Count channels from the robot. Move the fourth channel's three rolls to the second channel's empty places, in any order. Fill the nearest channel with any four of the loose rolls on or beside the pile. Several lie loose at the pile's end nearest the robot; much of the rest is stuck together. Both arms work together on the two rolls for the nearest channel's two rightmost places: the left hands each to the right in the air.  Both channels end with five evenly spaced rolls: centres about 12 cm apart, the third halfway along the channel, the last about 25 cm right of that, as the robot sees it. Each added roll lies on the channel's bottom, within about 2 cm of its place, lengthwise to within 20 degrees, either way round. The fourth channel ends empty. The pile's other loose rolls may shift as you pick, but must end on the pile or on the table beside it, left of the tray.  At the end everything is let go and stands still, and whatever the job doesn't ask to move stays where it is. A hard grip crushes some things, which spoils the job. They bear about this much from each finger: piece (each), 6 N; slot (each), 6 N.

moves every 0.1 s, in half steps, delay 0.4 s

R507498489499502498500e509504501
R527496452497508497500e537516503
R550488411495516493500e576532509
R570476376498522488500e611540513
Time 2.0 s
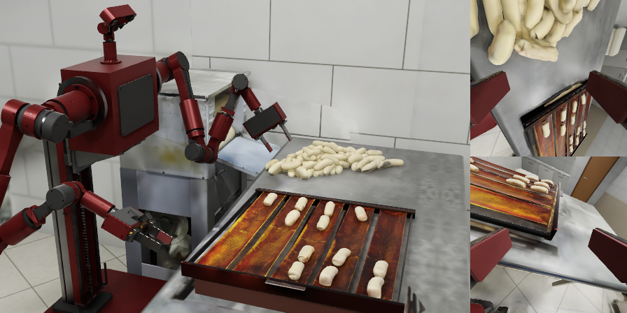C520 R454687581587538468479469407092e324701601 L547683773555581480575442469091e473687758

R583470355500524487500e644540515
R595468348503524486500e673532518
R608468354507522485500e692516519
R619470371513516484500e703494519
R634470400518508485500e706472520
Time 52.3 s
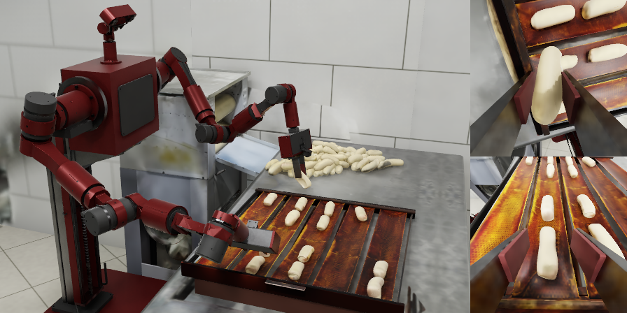C520 R515688576527565571594499466049e433655568 L557687700516596476443489419028e489662745

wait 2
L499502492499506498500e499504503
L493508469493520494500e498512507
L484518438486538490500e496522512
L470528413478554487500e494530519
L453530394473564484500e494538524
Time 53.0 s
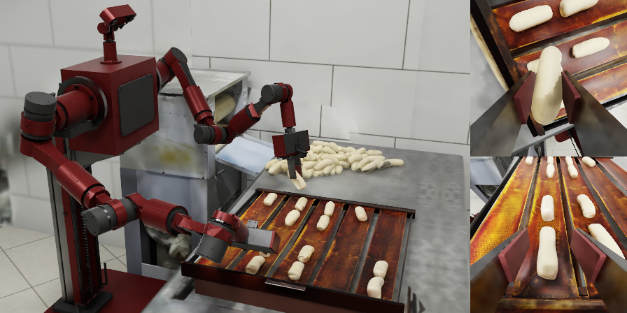C520 R515688576527565571594499466049e433655568 L554686695513595472436487424028e488663744

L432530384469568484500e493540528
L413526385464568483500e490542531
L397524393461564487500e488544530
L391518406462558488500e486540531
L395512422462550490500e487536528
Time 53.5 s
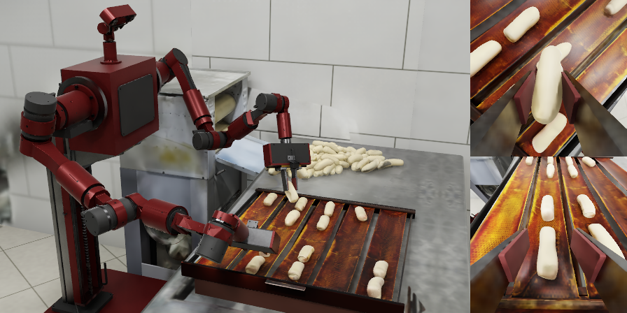C520 R515688576527565571594499466049e433655568 L547690677508588453411486457028e487668748

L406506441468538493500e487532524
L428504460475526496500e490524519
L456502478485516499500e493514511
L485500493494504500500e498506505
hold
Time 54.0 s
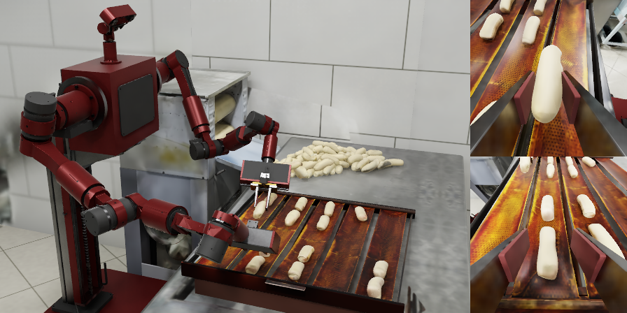C520 R515688576527565571594499466049e433655568 L521694650484566427402496517028e484679755

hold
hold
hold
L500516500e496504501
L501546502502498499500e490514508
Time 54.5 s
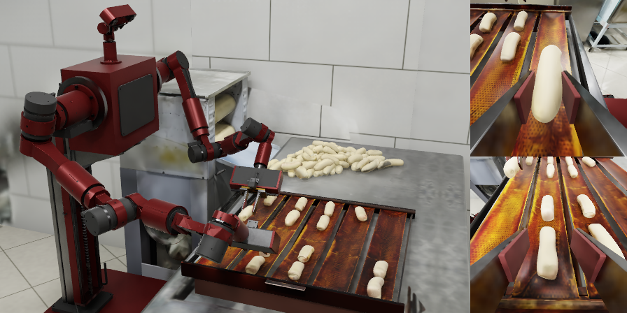C520 R515688576527565571594499466049e433655568 L511694644476557422405500530028e482683758

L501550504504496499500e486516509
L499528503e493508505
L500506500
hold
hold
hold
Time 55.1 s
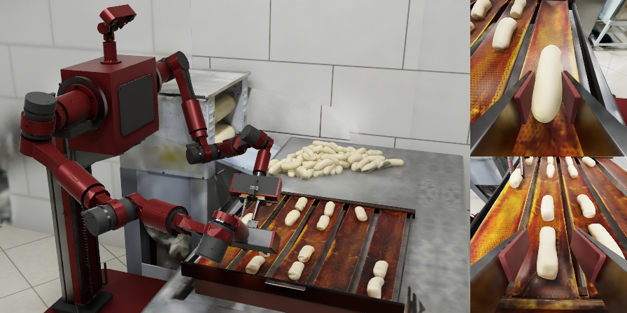C520 R515688576527565571594499466049e433655568 L511702645477558422404500528028e480685759

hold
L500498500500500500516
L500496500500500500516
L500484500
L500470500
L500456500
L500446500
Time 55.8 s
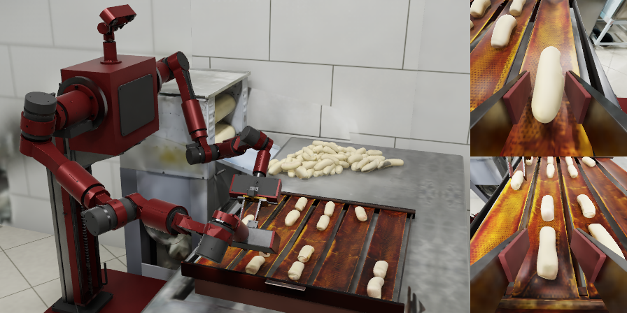C520 R515688576527565571594499466049e433655568 L511702645477558422404500528039e480685759

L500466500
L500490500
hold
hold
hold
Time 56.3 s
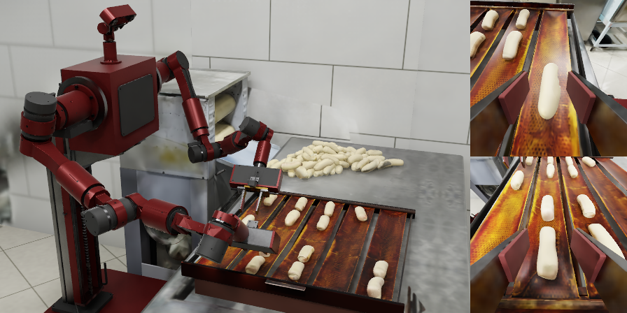C520 R515688576527565571594499466049e433655568 L511694645478558422404500528044e482683758

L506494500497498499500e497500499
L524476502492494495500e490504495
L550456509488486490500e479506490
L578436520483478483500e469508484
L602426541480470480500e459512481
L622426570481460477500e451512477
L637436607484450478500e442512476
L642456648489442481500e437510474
